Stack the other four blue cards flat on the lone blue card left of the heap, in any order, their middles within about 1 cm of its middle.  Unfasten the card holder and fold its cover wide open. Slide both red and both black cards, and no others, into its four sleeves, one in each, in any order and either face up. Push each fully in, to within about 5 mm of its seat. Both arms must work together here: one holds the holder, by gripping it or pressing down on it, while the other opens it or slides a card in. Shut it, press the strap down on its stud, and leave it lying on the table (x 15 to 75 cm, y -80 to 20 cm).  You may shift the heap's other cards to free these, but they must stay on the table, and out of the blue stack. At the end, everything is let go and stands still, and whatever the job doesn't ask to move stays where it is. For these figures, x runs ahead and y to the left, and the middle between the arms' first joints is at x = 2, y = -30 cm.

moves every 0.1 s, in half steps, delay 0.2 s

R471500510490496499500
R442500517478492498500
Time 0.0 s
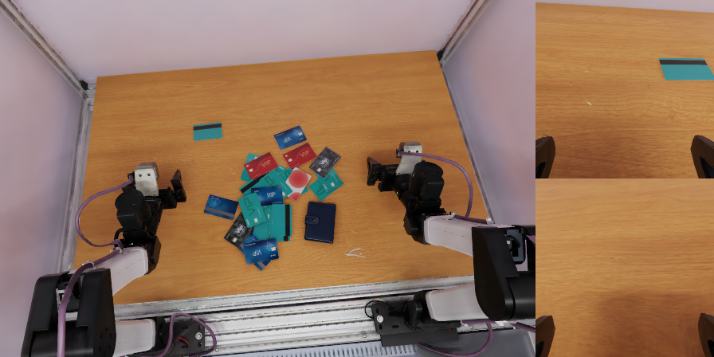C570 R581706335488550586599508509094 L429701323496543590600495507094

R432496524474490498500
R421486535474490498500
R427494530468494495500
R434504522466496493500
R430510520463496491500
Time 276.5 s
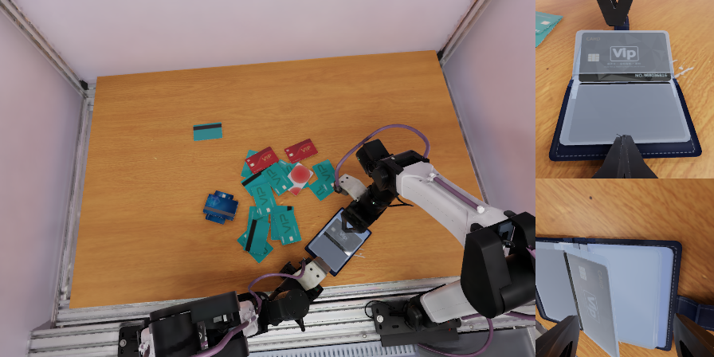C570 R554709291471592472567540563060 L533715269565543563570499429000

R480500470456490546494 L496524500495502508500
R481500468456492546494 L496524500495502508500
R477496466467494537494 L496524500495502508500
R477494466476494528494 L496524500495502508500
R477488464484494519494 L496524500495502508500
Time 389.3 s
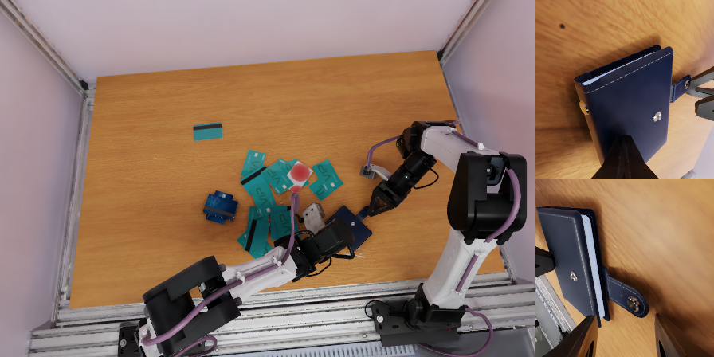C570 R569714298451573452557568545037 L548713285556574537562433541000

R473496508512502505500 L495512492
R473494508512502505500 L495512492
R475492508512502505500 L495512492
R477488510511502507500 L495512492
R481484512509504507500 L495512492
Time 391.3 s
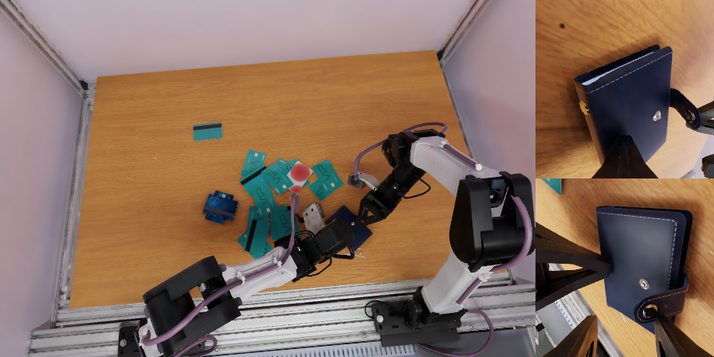C570 R559706290453575454558565548037 L548713285556574537562433541000

R462506495503504510500 L495512492
R466506497505504510500 L495512492
R472504504505504510500 L495512492
R477502512509504511500 L495512492
R481500516511504511500 L495512492
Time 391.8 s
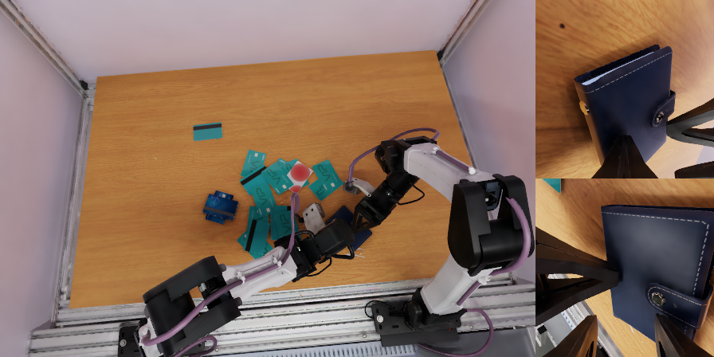C570 R556709287454574452559567546037 L548713285556574537562433541000

R485502517509504511500 L495512492
R487506517509502509500 L495512492
R488508519509502509500 L495512492
R490512521509502509500 L495512492
R492518521509504509500 L495512492
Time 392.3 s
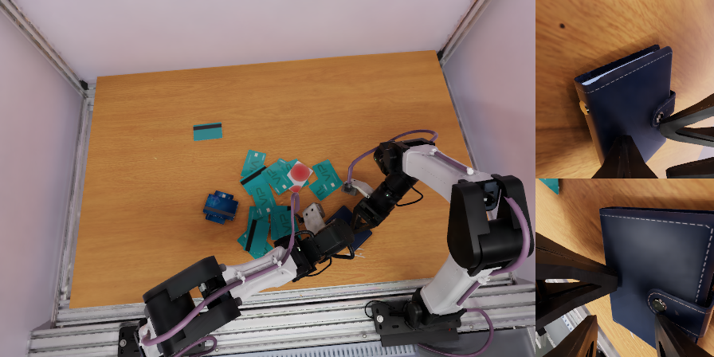C570 R556709287453574453559567546037 L548713285556574537562433541000

R494522522509502509500 L495512492
R492522521509502509500 L495512492
R492522521509502509500 L495512492
R492522521509500509500 L495512492
R492522521509500509500 L495512492
R492522521509500507500 L495512492
R492520521509500507500 L495512492
R492520519509500507500 L495512492
R492520517510498505500 L495512492
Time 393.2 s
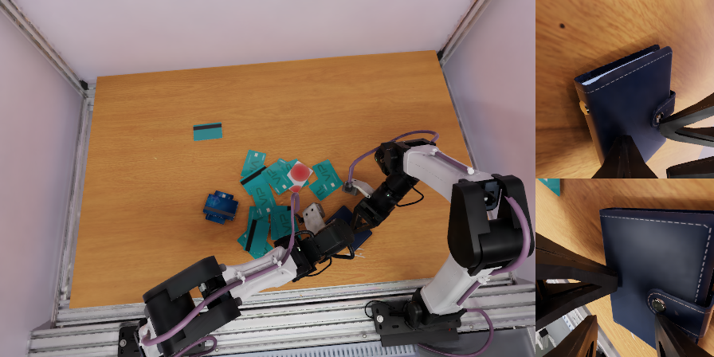C570 R556709287451573453558568545037 L548713285556574537562433541000

R494520518510498505500 L495512492
R494520518510498505500 L495512492
R494520518512498505500 L495512492
R494520518512496503500 L495512492
R494520518512496503500 L495512492
R494520520512496503500 L495512492
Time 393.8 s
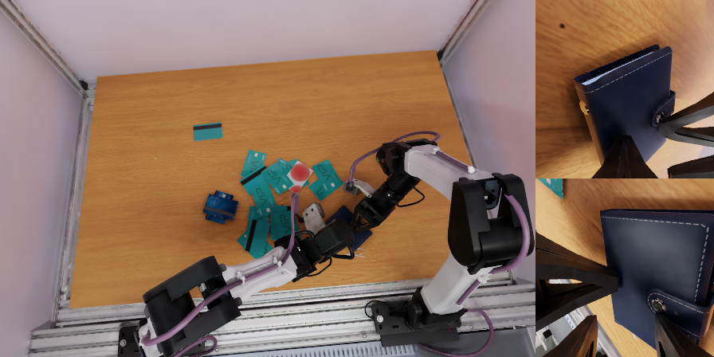C570 R556709287450572453558569543037 L548713285556574537562433541000

R494520518512496503500 L495512492
R494520520512496503500 L495512492
R494520520512496503500 L495512492
R497508510512496503500 L495512492
R498494502512496503500 L495512492
R496488502512496503500 L495512492
R494484505512496503500 L495512492
R489480509510496501500 L495512492
R487476513510496501500 L495512492
R485476515510496501500 L495512492
R482476519510498501500 L495512492
